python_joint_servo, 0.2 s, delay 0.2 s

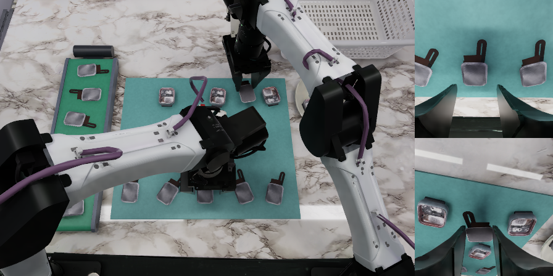R joints 26 150 145 -79 0 12, 438 -82 44, 9 4 -100, 25 -97 -2, 34. L joints -58 111 78 -52 -8 -60, 187 1 38, 16 1 -99, 4 -100 0, 52. Camera 7 3 704, 40 0 -92, 2 -100 1
right.servo_j([0.451, 2.622, 2.533, -1.372, 0.007, 0.201])
right.gripper.move(0.034)
left.servo_j([-1.017, 1.940, 1.357, -0.906, -0.135, -1.047])
left.gripper.move(0.052)

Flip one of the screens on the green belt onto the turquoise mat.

right.servo_j([0.451, 2.622, 2.533, -1.372, 0.008, 0.201])
right.gripper.move(0.023)
left.servo_j([-1.012, 1.956, 1.349, -0.895, -0.133, -1.041])
